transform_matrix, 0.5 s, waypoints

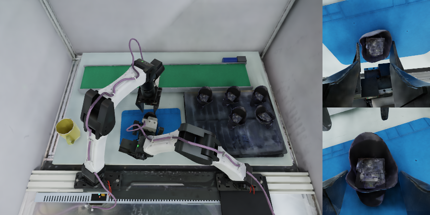R 257 90 29, 95 -17 -26, -21 -97 -14, 84. L 299 88 115, 0 -4 -100, -15 -99 4, 51. Camera -173 9 950, 50 2 -86, 1 -100 -2
right matrix: 0.228 -0.205 0.952 0.257 -0.183 -0.969 -0.165 0.090 0.956 -0.137 -0.259 0.029; gripper: 0.084
left matrix: 0.989 -0.150 -0.004 0.299 -0.150 -0.988 -0.038 0.088 0.002 0.038 -0.999 0.115; gripper: 0.051

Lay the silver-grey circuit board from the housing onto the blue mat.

right matrix: 0.225 -0.205 0.952 0.264 -0.215 -0.964 -0.157 0.089 0.950 -0.169 -0.261 0.032; gripper: 0.085
